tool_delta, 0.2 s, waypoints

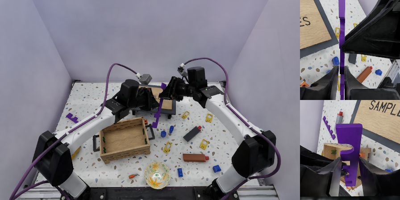R 76 603 509, -69 51 52, 69 67 26, 32. L 44 619 470, 72 42 56, 69 -50 -51, 8. Camera 871, 2 78 62, 100 -2 0

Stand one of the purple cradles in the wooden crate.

R500500500500500500468 L500500500500500500492
